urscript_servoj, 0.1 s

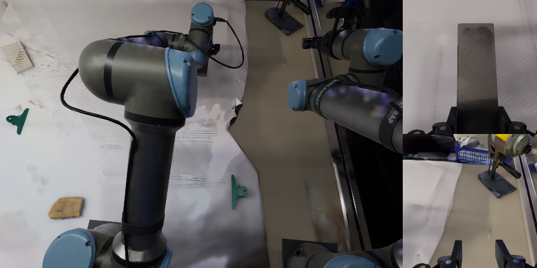R joints -78 -110 -116 4 90 1, 699 -292 329, 75 14 -64, 18 -98 0, 40. L joints -97 -145 -73 -34 93 -5, 823 82 101, 36 -1 -93, -2 -100 0, 46. Camera 77 21 897, 40 4 -92, 9 -100 -1
servoj([-1.3625, -1.9167, -2.0222, 0.0748, 1.5629, 0.0134]) # right
rq_move(139) # right
servoj([-1.6906, -2.5254, -1.2674, -0.5868, 1.6195, -0.0906]) # left
rq_move(122) # left

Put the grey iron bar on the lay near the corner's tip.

rq_move(138) # right
servoj([-1.7051, -2.6866, -0.9361, -0.7508, 1.5592, 0.0592]) # left
rq_move(241) # left
